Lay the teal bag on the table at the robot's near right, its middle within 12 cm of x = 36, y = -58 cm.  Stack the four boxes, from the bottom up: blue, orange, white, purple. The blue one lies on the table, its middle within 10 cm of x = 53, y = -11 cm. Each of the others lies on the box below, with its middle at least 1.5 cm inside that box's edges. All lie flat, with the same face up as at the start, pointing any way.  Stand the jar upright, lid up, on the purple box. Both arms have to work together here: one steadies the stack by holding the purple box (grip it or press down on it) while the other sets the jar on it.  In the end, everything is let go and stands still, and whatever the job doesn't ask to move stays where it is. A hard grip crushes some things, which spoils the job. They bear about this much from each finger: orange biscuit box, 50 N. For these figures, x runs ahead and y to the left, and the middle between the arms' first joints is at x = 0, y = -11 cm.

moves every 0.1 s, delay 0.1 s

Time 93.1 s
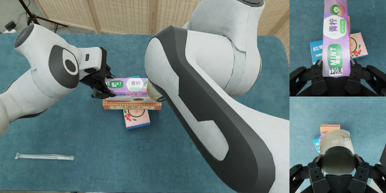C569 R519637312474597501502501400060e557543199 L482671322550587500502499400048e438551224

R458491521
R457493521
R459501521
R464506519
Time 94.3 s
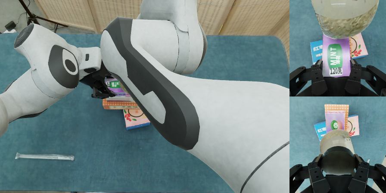C569 R499643321475597497502498400060e552547214 L482671322550587500502499400048e438551224

R496508505
R497508505
R497506504
R497504503
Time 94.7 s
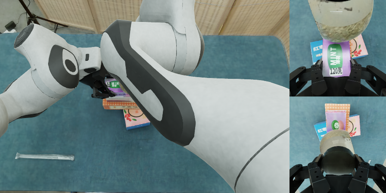C569 R498645321475597497502498400060e552548215 L482671322550587501502500400048e438551224

R497501503
R497500502
R498500502
hold
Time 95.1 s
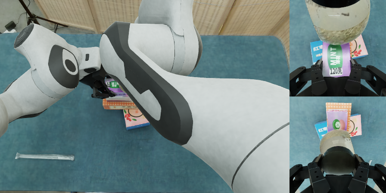C569 R497645322474597498502499400060e552548215 L482671322550587501502500400048e438551224

hold
R503500500
R503499500
R502499500
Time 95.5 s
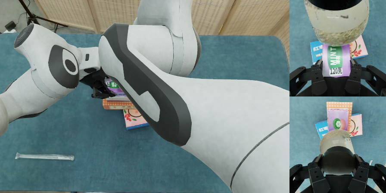C569 R497646322474597499502500400060e552548215 L482671322550587500502499400048e438551224

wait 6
R501502499
R501504499
R501507500
R500509500
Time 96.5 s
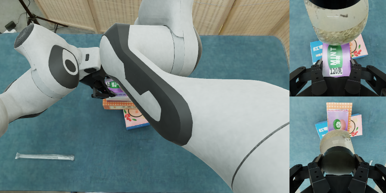C569 R498646322474597499502499400060e552548215 L482671321550587500502499400048e438551224

R500507500501499500524
R499505501501499500524
R499504501500499500524
R500504501500499500518
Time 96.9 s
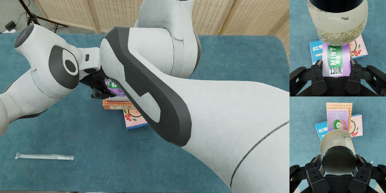C569 R498647322474597500502500400071e552548215 L482671321550587500502499400048e438551224

R500504500500499500509
R500504500
R500504500
R500504500
R500504500
R500504501
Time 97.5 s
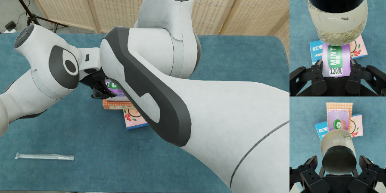C569 R498647322474597500502500400084e552548216 L482671321550587500502499400048e438551224

R500503501
hold
hold
hold
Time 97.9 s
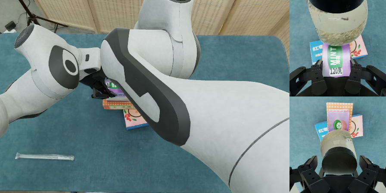C569 R498648322474597499503500400084e552548216 L482671321550587500502499400048e438551224

hold
R500491501 L500499501501499500537
R500484500 L500500501501499500537
R500472500 L500500501501499500537
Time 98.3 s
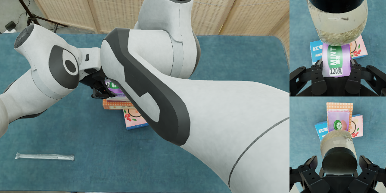C569 R498648322474597500503500400084e552548216 L482671321550587500502499400051e438550224

R500462499 L500500500500500500530
R509457497 L492495499500500500522
R517456495 L483490498500500500513
R529464495497501499500 L473483498
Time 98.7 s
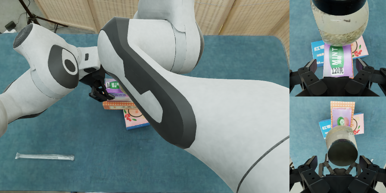C569 R497640324474596501503502400084e553547214 L481670322550587502503500400083e438550223

R538472494497501499500 L465477496
R543481494497500499500 L459475493
R544486494 L456476491498503500500
R544489493 L454479490498504500500
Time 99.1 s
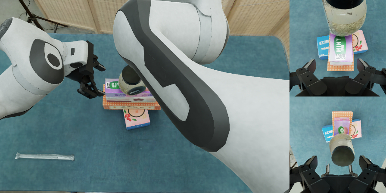C569 R508632325474597502502502400084e555546210 L472664323550586504506502400085e436548219

R541490491 L457482490498504500500
R530492489 L468488491498504500500
R525492488 L473490492498505501500
R521492487 L477492492498505501500
